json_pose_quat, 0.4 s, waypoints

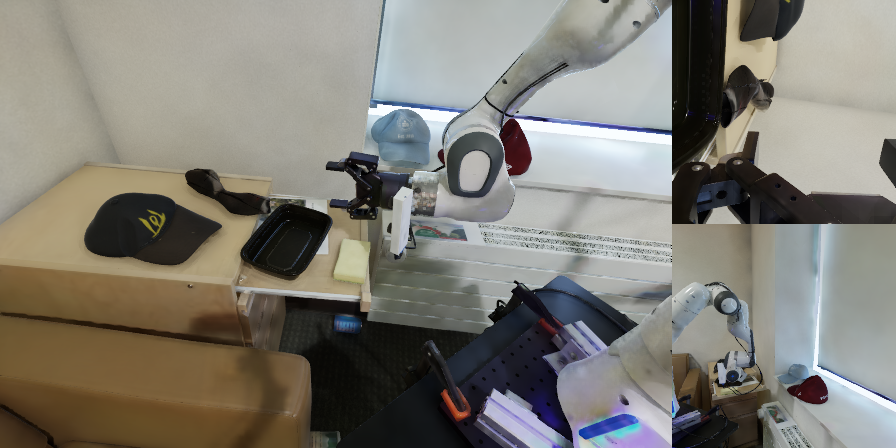R 556 84 135, 74 66 -12, 5 12 99, 86. Camera 81 410 506, 62 -46 -64, -55 -83 7
{"arm": {"position": [0.556, 0.084, 0.135], "rotation": [0.289, 0.288, 0.692, 0.596], "gripper": 0.086}}

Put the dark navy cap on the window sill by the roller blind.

{"arm": {"position": [0.589, 0.257, 0.104], "rotation": [0.165, 0.242, 0.793, 0.534]}}
